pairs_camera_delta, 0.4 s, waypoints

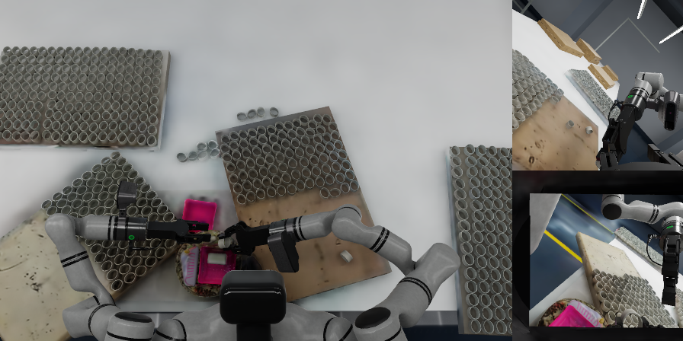R -77 185 1139, -87 22 44, -34 -92 -20, 27. L -129 152 1083, 97 8 24, 19 35 -92, 47. Camera 1341, -1 -38 -93

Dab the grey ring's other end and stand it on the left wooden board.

R: position x=+15 y=-17 z=-25 rotation rx=+0.1 ry=-22.6 rz=+4.8 grip=-7 | L: position x=+4 y=+3 z=-2 rotation rx=-1.1 ry=+1.4 rz=+0.2
